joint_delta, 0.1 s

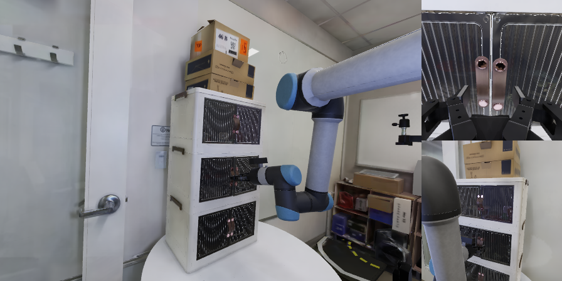R joints -196 1 85 -249 -70 -6, 740 17 419, 96 9 -26, 9 -100 0, 60. Camera 92 558 623, 86 -50 -3, -50 -86 5

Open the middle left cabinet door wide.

R503500494505498501501
